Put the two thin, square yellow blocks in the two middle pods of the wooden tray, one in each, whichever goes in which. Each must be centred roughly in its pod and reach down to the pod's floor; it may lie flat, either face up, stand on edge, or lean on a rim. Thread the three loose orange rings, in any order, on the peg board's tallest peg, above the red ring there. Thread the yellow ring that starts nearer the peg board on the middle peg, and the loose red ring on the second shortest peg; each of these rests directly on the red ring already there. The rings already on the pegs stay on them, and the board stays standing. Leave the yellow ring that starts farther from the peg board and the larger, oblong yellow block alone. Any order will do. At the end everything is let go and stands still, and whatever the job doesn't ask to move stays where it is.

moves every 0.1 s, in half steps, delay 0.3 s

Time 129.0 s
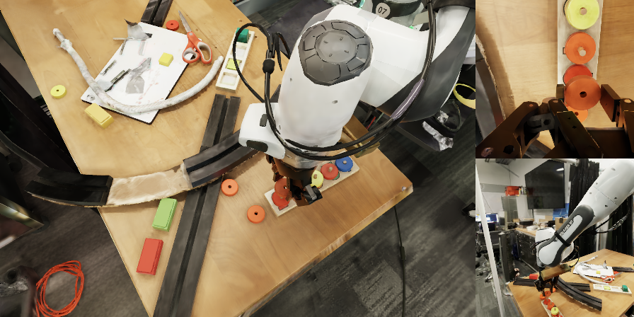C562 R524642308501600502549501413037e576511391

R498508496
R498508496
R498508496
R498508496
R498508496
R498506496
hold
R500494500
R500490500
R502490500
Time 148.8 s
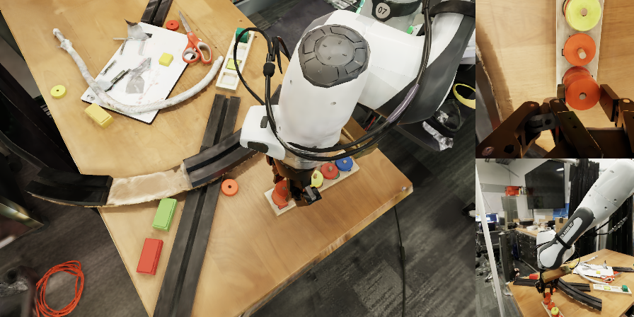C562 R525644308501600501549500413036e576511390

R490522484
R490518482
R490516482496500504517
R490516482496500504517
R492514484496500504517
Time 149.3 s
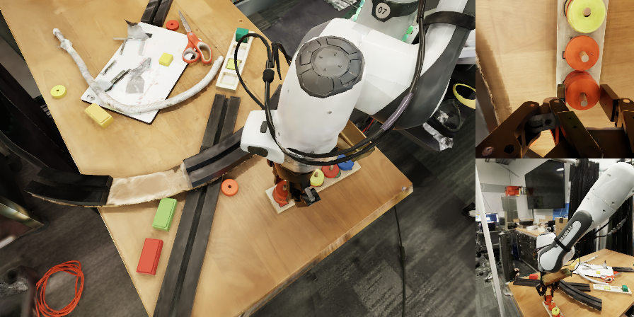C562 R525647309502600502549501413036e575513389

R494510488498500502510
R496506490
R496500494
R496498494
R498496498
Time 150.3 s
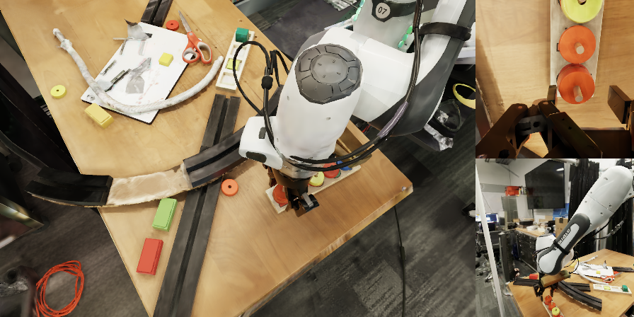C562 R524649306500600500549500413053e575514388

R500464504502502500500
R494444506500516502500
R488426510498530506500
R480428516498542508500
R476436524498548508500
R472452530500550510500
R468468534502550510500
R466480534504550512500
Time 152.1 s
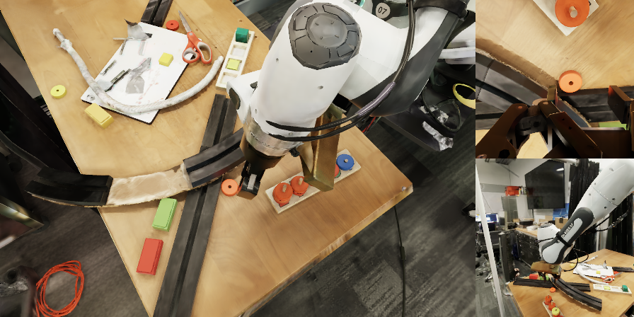C562 R505637311483599503471498404053e580511388

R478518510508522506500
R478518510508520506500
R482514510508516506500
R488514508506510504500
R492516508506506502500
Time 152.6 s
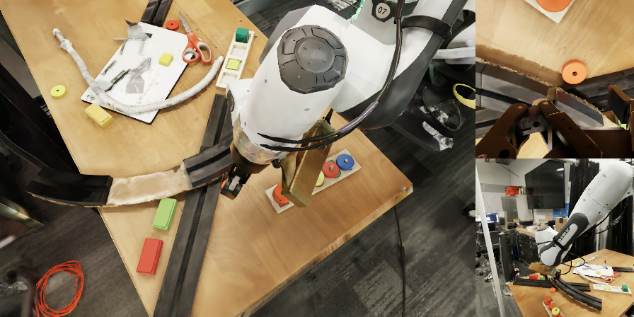C562 R501640313481598508454498411053e579515384

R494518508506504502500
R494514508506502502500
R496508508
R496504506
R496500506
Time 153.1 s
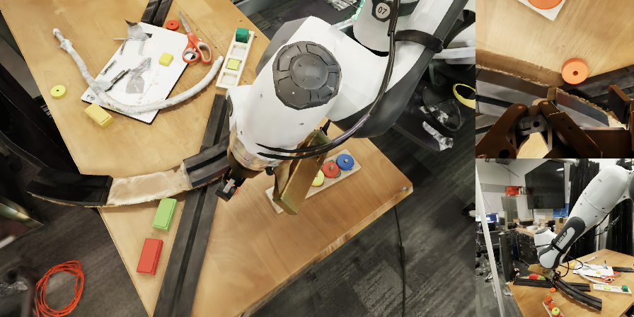C562 R499643313480597510449499414053e579517382

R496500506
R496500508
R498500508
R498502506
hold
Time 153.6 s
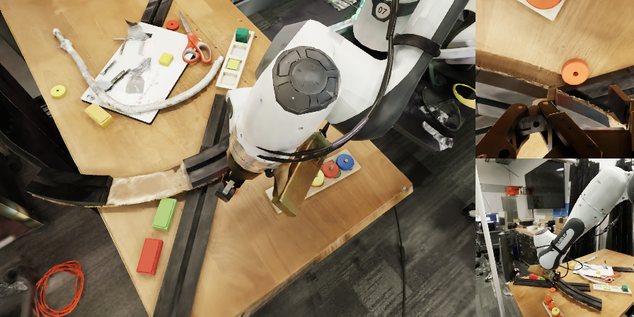C562 R499644313479597511449499414053e579517381

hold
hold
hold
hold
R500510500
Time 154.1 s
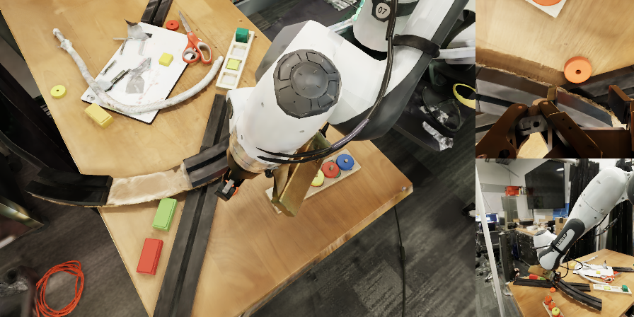C562 R499644314479597513449500414053e579518381

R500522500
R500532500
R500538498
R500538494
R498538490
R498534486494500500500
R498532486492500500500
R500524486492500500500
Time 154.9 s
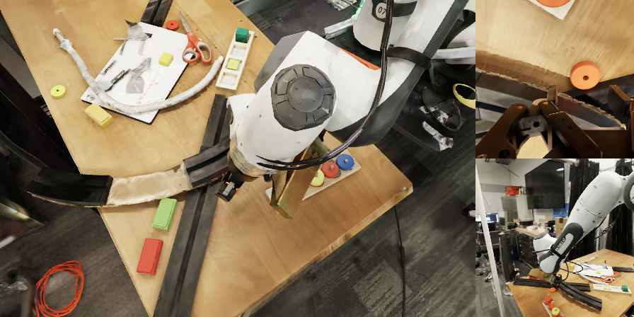C562 R499649315479597515449503414053e578520379

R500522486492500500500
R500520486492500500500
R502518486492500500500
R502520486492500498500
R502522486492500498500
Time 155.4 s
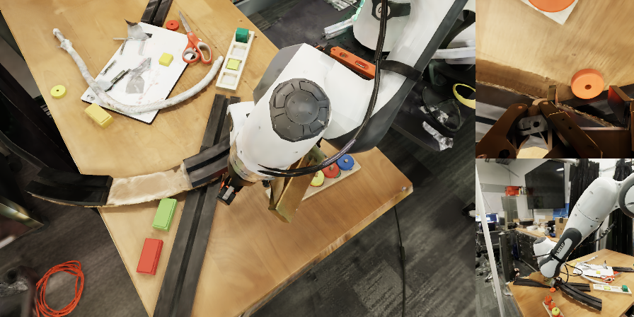C562 R499653316479596516449503414053e577522377

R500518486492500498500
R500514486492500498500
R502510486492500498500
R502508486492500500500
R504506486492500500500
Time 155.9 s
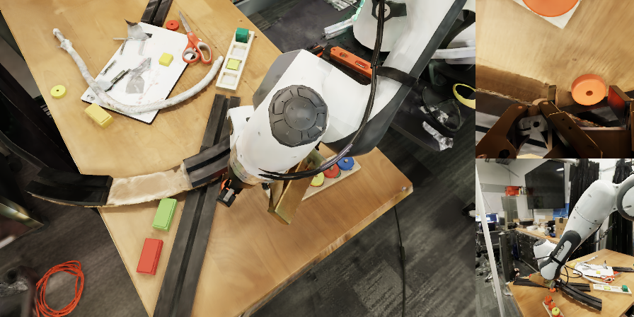C562 R498656316479596516449503414053e577523376

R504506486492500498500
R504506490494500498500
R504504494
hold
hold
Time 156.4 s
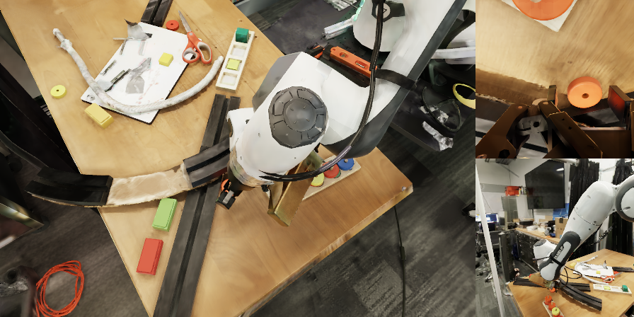C562 R498657314479597514449501414053e576524376

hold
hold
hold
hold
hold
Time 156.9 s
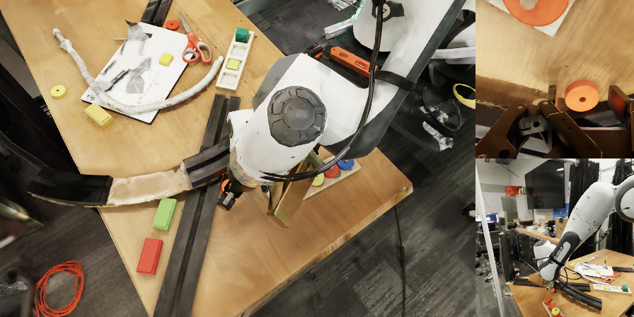C562 R499657313479597513448500415053e576524376

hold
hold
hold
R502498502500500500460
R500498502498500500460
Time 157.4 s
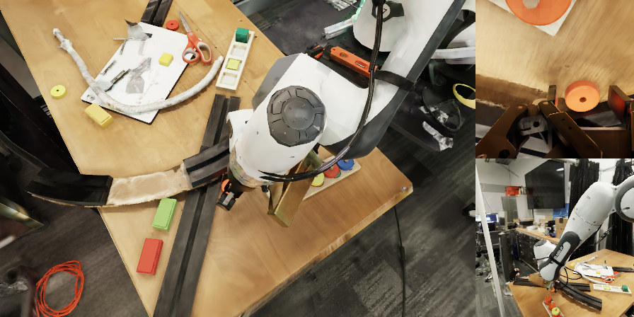C562 R499657314479597513449501414053e576524376

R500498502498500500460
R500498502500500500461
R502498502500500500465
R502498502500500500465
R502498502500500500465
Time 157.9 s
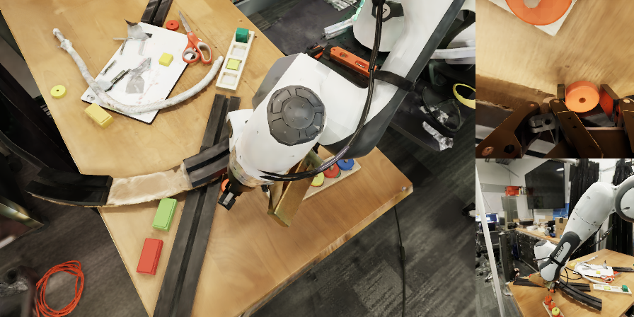C562 R498657314479597512449500414036e576524376

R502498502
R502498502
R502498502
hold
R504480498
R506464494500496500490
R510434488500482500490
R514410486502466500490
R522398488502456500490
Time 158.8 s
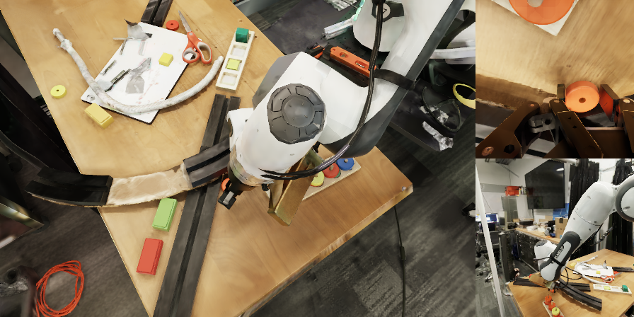C562 R499657314479597512449500414036e576523377

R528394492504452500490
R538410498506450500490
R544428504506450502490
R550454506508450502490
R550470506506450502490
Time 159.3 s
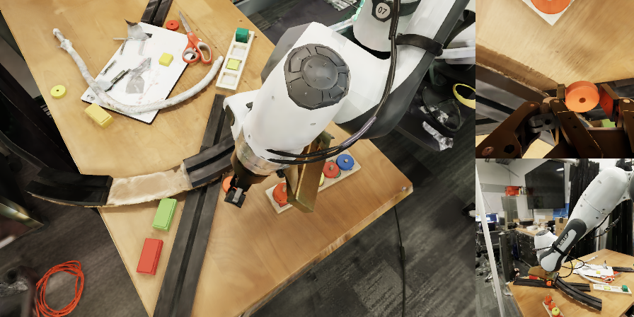C562 R501642309477597505469497405036e579516383

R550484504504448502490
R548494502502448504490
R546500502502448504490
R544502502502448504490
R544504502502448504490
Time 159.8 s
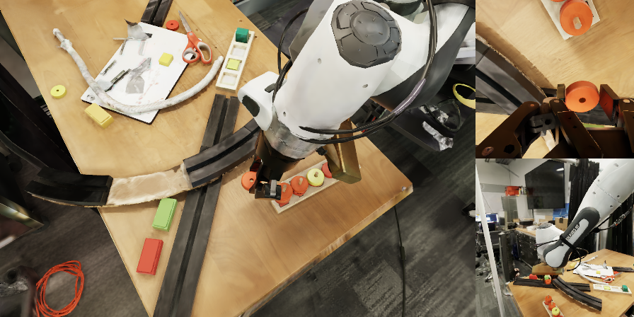C562 R510635308477597499501499400036e582509391

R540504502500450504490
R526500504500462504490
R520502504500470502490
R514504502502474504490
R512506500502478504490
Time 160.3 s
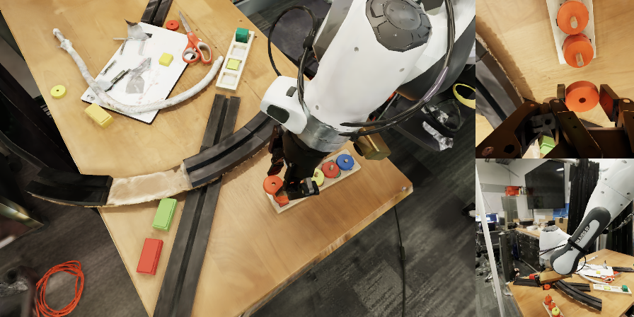C562 R520636307478597492532499405036e584506394

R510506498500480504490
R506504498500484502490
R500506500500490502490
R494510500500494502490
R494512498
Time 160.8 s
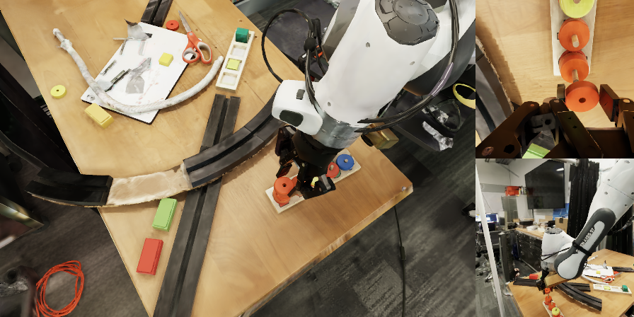C562 R525638308480597489546499411036e584506396

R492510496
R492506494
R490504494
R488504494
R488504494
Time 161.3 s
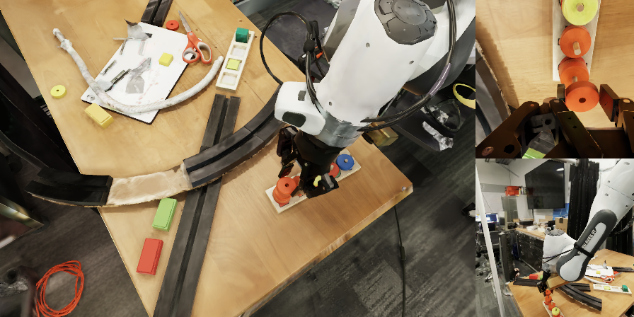C562 R526640308480597488549499413036e584506396

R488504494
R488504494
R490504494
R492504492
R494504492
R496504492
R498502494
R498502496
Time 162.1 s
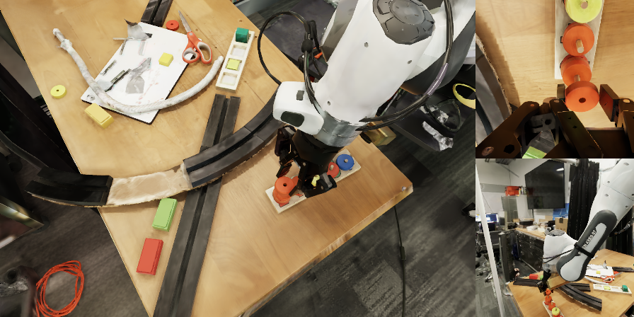C562 R525640309480597488550499413036e583506396

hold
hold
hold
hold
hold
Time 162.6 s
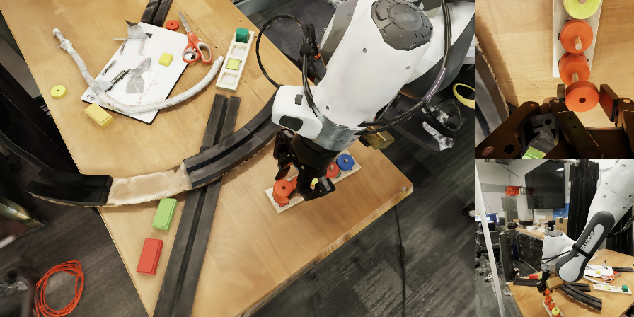C562 R524640307479597488550500413036e583506395

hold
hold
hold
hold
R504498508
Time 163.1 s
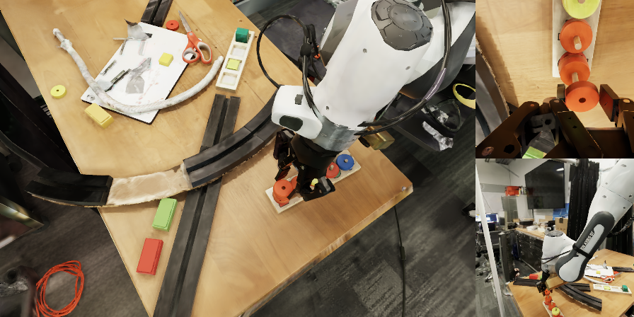C562 R524640307479597488549500413036e583506394

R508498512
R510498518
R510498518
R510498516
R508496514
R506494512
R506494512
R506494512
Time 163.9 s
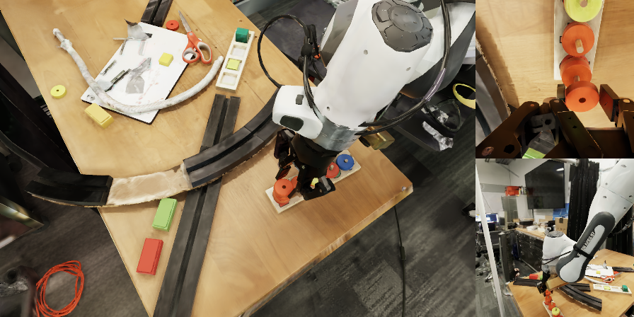C562 R525641308479597488549500413036e583506395

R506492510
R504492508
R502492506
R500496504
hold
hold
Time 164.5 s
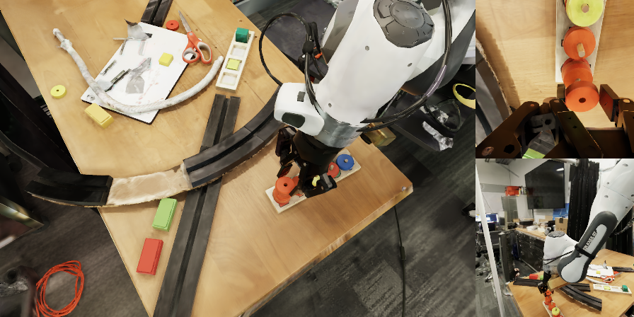C562 R526641309479597488549500413036e583506395

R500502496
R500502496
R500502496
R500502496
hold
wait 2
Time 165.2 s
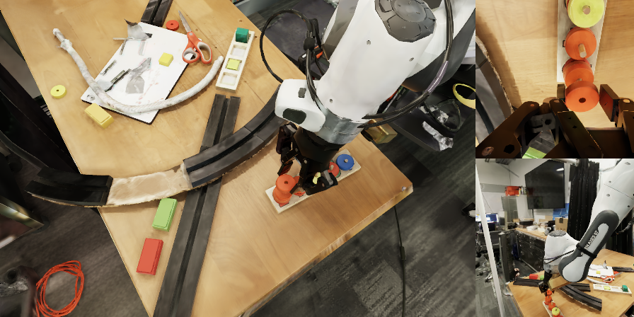C562 R526640310479597488549499413036e584505396

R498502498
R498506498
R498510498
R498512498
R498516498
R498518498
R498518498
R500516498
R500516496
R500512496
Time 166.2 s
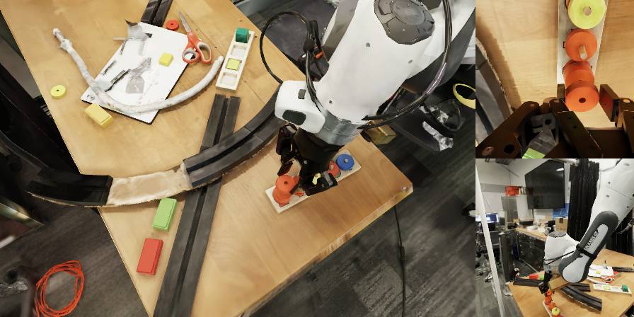C562 R526641310479597488549500413036e584506396

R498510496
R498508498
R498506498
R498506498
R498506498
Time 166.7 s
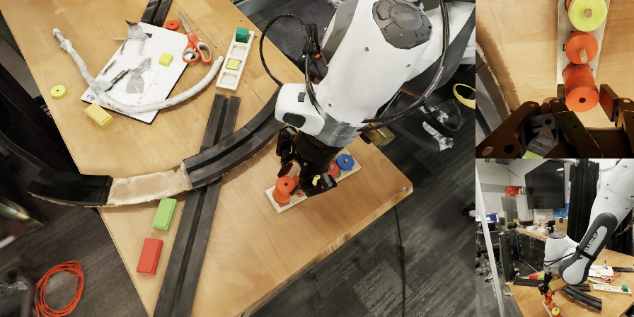C562 R526642310479597488549500413036e583506395

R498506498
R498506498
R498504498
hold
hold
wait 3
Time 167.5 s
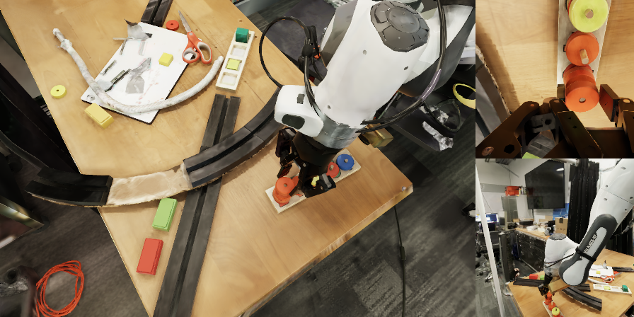C562 R526643310479597488549500413036e583507394

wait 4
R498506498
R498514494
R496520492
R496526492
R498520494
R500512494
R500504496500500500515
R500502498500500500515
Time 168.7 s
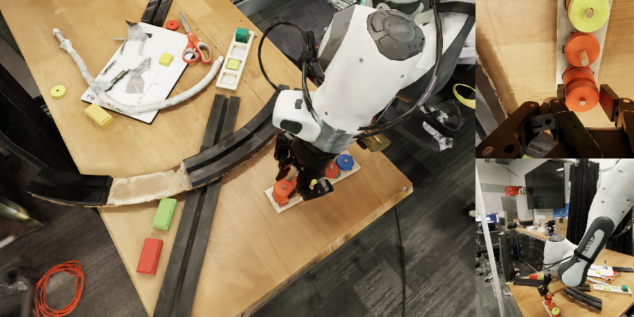C562 R525646309479597489549500413036e582508393

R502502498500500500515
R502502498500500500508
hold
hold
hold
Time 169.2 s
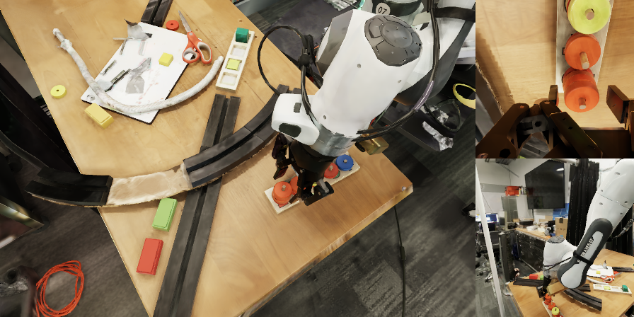C562 R525647309479597489549500413051e582509392

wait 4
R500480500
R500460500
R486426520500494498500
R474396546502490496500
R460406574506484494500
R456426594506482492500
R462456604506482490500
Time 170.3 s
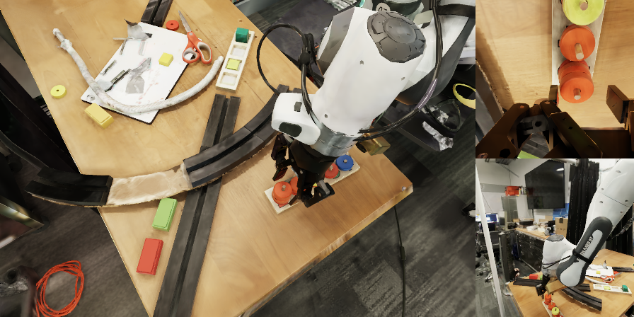C562 R524643308479597487550500413050e582508393

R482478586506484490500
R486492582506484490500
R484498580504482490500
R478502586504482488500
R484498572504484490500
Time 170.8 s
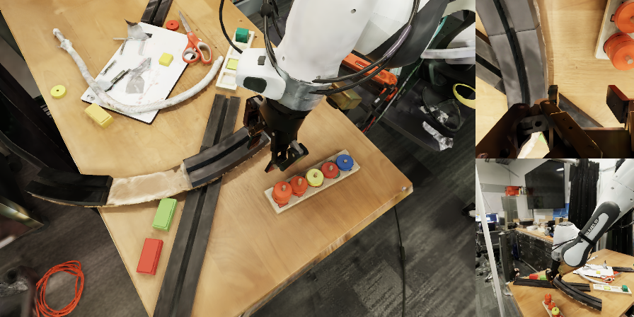C562 R512633320480597488557501418050e581503403

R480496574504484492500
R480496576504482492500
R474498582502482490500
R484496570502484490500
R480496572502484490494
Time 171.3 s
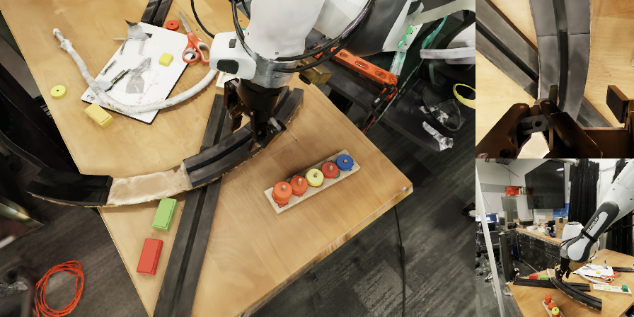C562 R504635332484598489563502423050e579502406

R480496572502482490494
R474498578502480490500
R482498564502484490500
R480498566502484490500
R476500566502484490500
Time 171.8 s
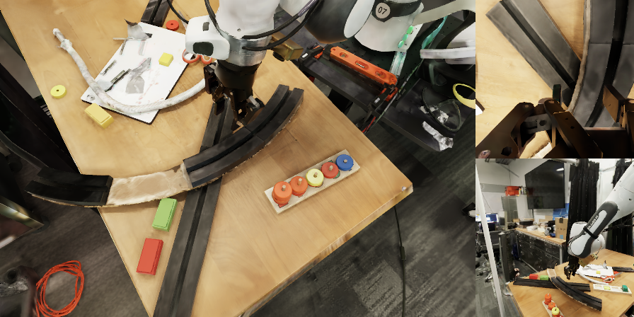C562 R495636345487599490570502428044e576502409

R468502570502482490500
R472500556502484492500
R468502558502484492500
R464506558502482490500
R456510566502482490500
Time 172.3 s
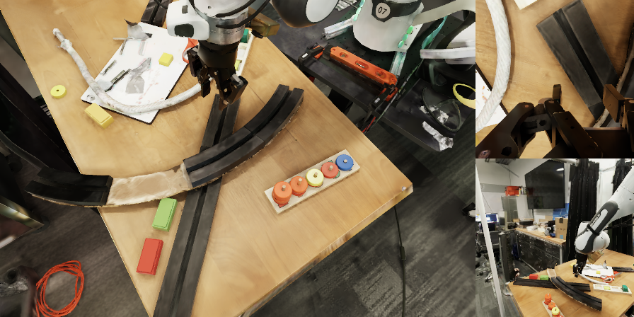C562 R488637358490599492575503434044e573502412

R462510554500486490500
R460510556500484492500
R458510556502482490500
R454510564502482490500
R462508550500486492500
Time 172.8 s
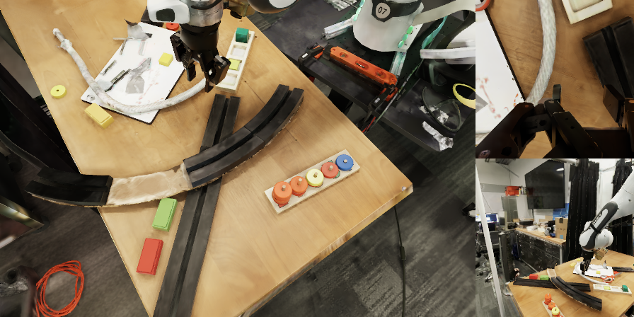C562 R480639370492600494581503441044e569503414

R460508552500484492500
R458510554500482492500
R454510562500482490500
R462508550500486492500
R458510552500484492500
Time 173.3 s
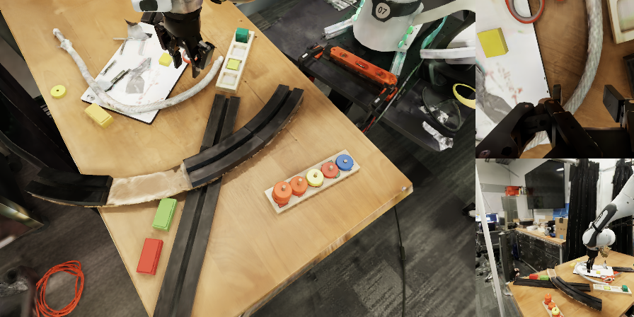C562 R471640382494600497585503448044e564506415

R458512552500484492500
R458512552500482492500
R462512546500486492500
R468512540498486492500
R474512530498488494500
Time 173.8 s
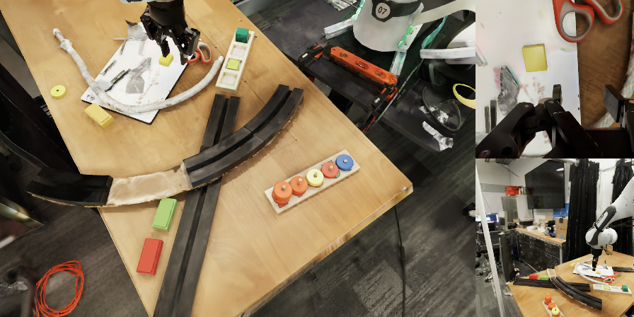C562 R463642393496600499589503455044e559509416

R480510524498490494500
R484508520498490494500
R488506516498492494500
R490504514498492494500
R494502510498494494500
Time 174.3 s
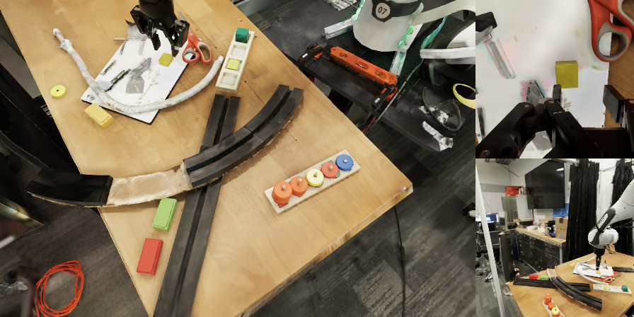C562 R457645401497600501592503460044e554512417

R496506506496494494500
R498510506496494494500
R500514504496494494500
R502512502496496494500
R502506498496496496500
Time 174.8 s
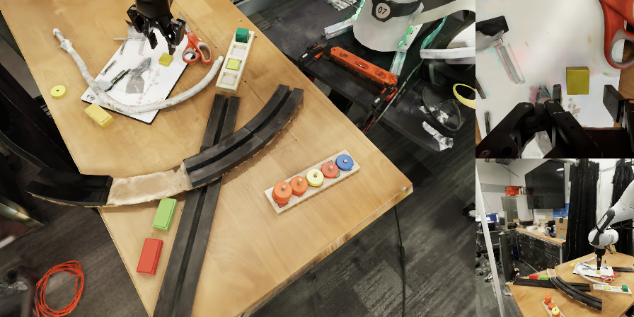C562 R454646404498600502592503462044e552513417

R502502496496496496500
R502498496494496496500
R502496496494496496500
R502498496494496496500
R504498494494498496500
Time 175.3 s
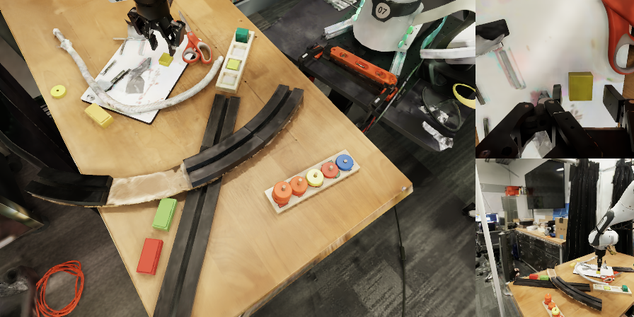C562 R454648405499600502593502463044e551514417

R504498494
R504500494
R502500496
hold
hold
